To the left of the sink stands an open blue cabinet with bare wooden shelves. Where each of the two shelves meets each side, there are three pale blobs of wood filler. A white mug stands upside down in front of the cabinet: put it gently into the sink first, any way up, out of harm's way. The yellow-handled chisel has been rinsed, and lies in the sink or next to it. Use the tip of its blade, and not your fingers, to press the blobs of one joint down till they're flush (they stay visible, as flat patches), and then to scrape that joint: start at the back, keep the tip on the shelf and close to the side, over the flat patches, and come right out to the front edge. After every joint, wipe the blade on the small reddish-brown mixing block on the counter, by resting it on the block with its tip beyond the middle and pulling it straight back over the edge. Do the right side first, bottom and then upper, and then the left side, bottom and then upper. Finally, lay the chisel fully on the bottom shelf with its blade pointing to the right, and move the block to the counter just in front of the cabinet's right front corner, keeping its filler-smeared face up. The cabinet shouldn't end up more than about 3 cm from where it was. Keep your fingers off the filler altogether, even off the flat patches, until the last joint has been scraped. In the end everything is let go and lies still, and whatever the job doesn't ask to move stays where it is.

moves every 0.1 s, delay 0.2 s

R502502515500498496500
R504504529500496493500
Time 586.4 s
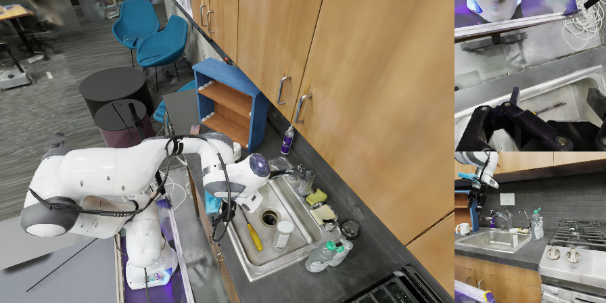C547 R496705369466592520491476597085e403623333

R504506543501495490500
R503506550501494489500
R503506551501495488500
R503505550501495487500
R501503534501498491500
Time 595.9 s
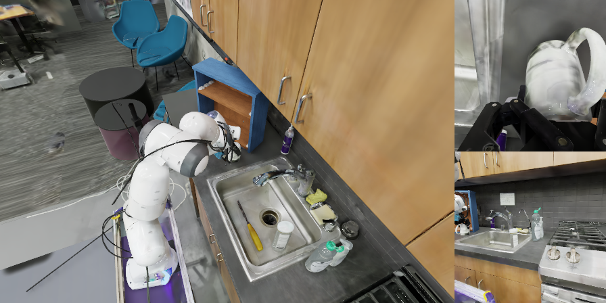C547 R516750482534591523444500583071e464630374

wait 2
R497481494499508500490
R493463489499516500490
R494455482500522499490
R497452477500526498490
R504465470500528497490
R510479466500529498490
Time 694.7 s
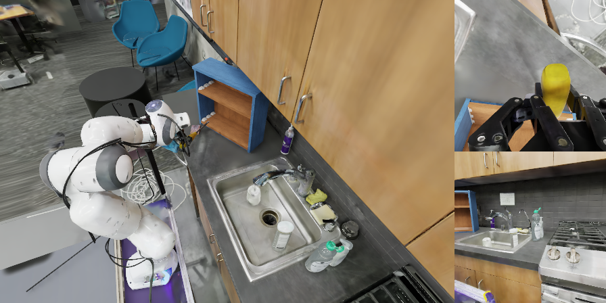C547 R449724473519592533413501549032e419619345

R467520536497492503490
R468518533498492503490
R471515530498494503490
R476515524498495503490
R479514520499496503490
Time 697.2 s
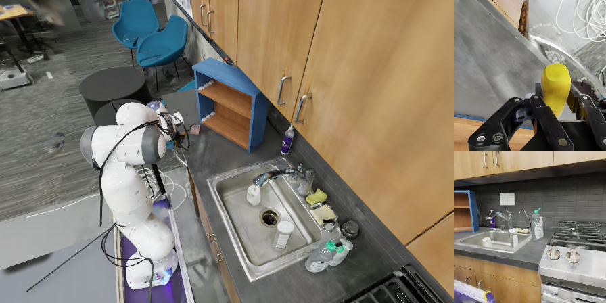C547 R435738488511594532407499536032e433621367

R501498498
R501498498
R501498498
R501498498
R500498499
R500499499
hold
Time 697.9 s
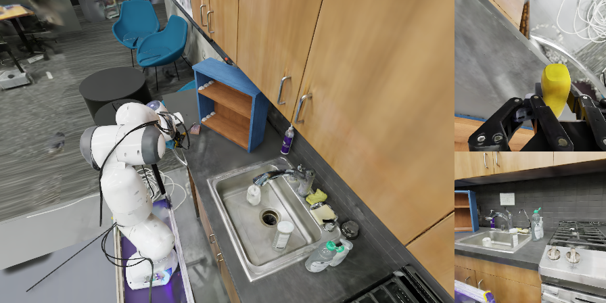C547 R435738488512594531407500536032e433621367

hold
R499501499
R499501499
R499501499
R500510500500501501490
R500518501501503501490
R500524501501503501490
R500527503501503502490
R498527505502501503490
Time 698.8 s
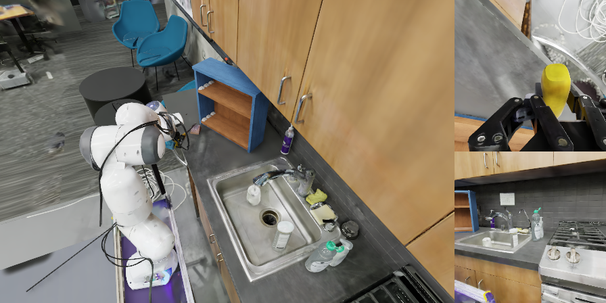C547 R436739487514594531407501537032e433621367

R496526507502500503490
R495521505502500503490
R493515503502500503490
R492512498502500503490
R492511493502500503490
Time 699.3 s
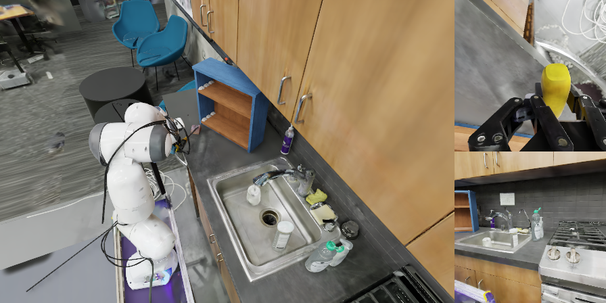C547 R436746487515594530408502539032e437622371

R491512488502500503490
R491512485
R491510482
R491508481
R492507481
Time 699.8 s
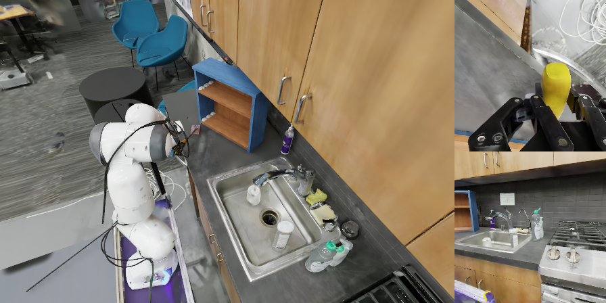C547 R434749483513594530408500539032e436622371

R492506481
R492504480
R492503479
R491500478
R491498476
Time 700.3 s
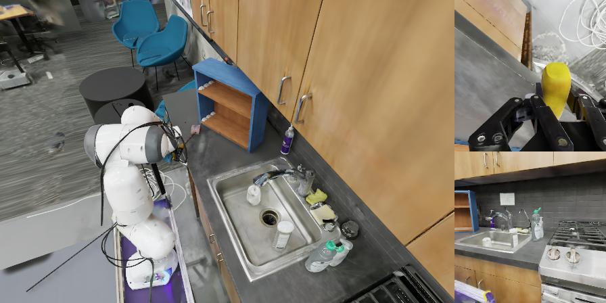C547 R432752477513595530408500539032e434621368

R492481482
R494464488502501501490
R502454510501502499490
R510451526500503497490
R516465539499503497490
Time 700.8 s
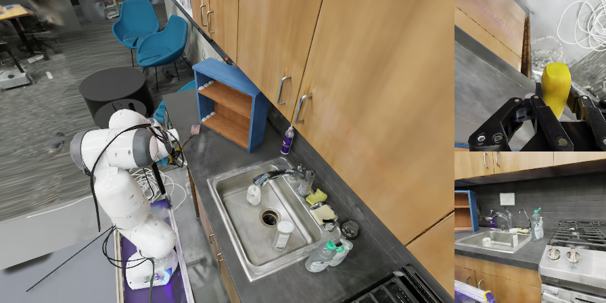C547 R429748471512595530409499540032e429619362

R517481548498503499490
R519496552497503500490
R515506544497502501490
R517512544498502502490
R517513542498502503490
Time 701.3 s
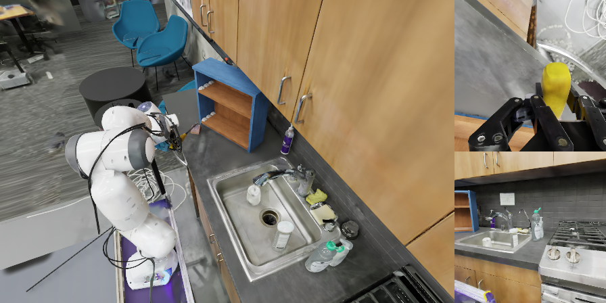C547 R435735484519594529410505544032e429620362

R514511536499502502490
R514511534
R512510530
R511510528
R510510525
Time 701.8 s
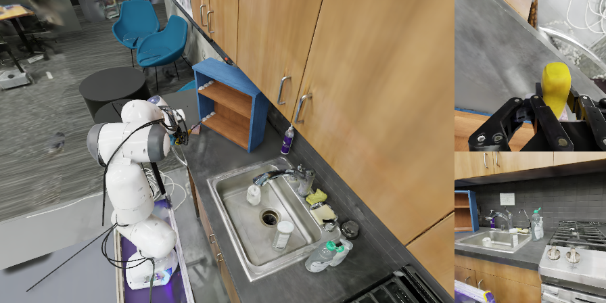C547 R441737493519594527411505545032e436623372

R507509522
R504510519
R501511517
R499512516
R499513516
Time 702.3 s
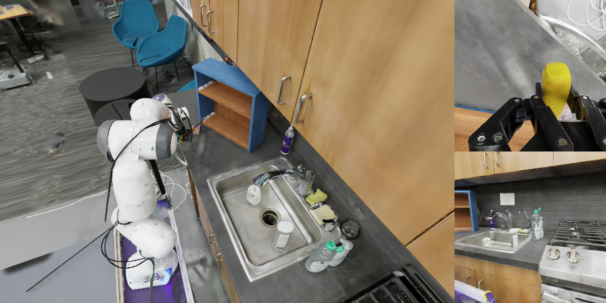C547 R444738498518594527411504545032e439625376

R498514516
R499512514
R499510511
R499508509
R500507508
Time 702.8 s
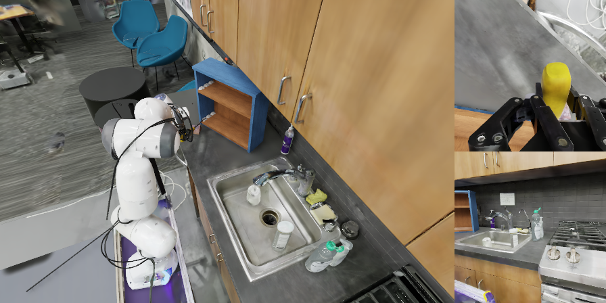C547 R443740501518595527411504545032e441626379

R500506508
R500507508
R499506507
R499505505
R499503503
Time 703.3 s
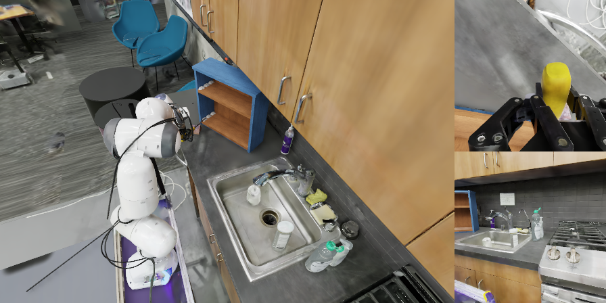C547 R443741502518595527411504545032e442627380

hold
hold
R500498499
R500498498
R501499498
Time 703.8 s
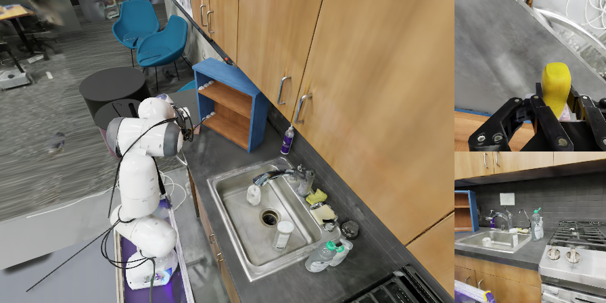C547 R443742503518595527411504546032e442628382

R501499498
R501499498
R501499498
R500499498
R500499498
R500499498
R500499498
R500499498
R500499498
R500499498
R500500498
R500500498
R500501498
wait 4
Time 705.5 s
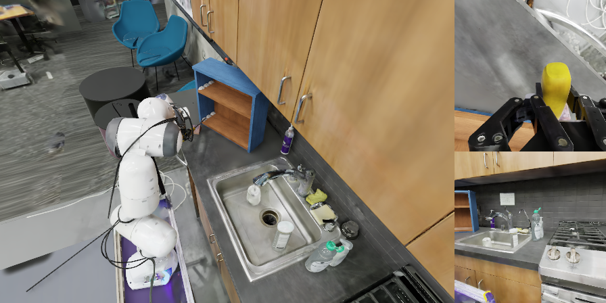C547 R443742503518595527411504546032e442628382

hold
R496500502
R493501503
R492503503
R493506503
R496509503
R498512503
R498514505
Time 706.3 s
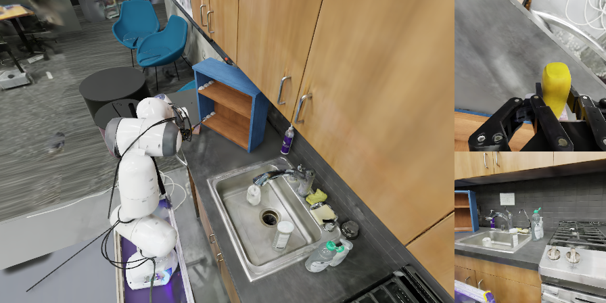C547 R441742503518595527411504546032e442628382

R497515507
R496513511
R494510514
R496507517
R497507520
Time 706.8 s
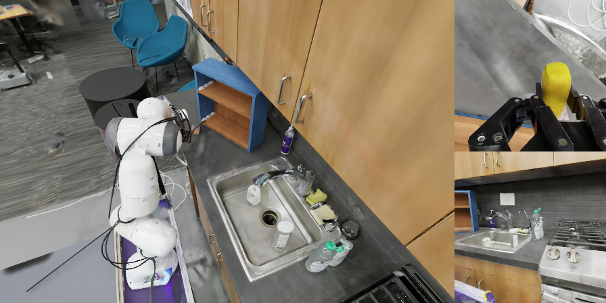C547 R441745502519595526411505546032e442628383

R498507519
R498507517
R498506515
R497506514
R497506512
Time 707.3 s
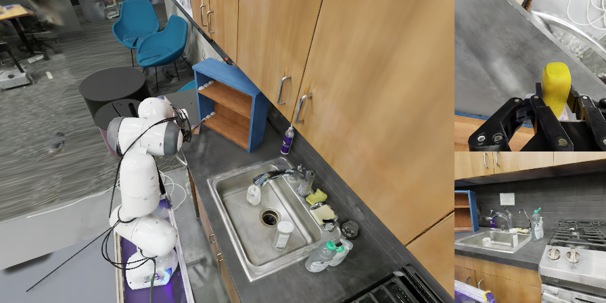C547 R441745504519595526411505546032e442629385

R497505508
R499503504
hold
hold
R500498499
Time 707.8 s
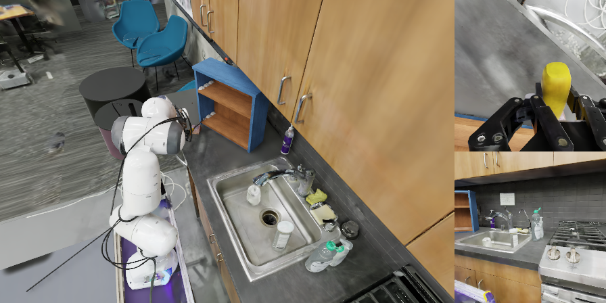C547 R441747507518595527411504546032e443631387

R500498499
R500498499
R500498499
R500498499
R500498499
R500498499
R500498499
R500498499
R500498499
R500498499
R500498499
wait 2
R500501498
R500501498
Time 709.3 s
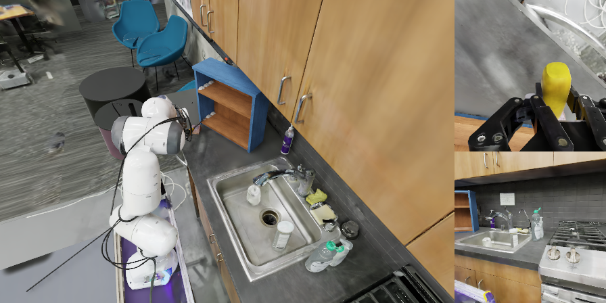C547 R441747507518595527411504546032e443631387

R500501498
R502493496
R504485494
R508483499
R511484502
R514489504
R514494506497499501490
R511497505497499501490
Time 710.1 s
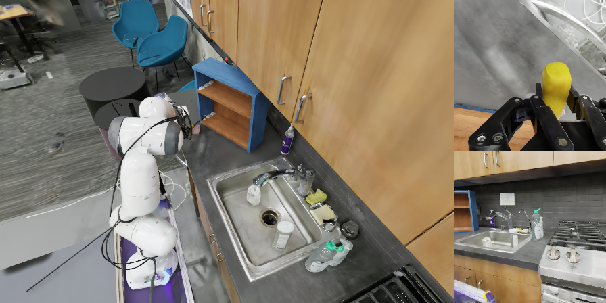C547 R442742508518594529411503546032e442629385

R509501506497500501490
R508504507497500501490
R507507508496500501490
R508509510496500501490
R507510511496500501490
